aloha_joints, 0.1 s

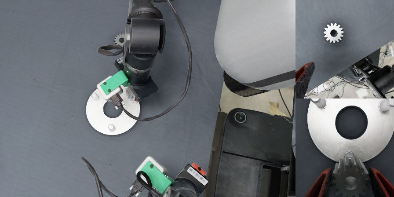R joints 13 155 -51 -38 -92 58, 308 -69 64, 13 12 -98, 69 -72 0, 42. L joints -10 135 -19 38 88 -84, 167 139 125, 1 -31 -95, -48 -84 26, 90. Camera 219 203 831, 7 -32 -95, -98 -20 0
[-0.181, 2.355, -0.326, 0.655, 1.527, -1.468, 1.00, 0.235, 2.699, -0.884, -0.655, -1.607, 1.019, 0.47]

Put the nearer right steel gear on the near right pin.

[-0.181, 2.355, -0.326, 0.655, 1.527, -1.468, 1.00, 0.238, 2.706, -0.897, -0.652, -1.593, 1.011, 0.33]
